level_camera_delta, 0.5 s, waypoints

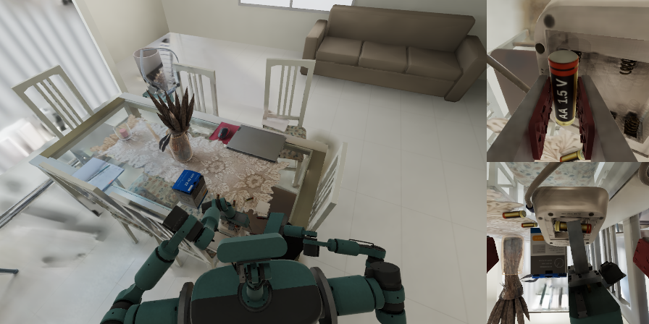R 29 1044 469, -82 46 34, -38 0 -92, 86. L -65 1074 497, 15 98 14, -92 9 38, 14. Camera 1130, -2 76 65, 100 3 0

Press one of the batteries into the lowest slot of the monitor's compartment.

R500500500 L499503500499500501486
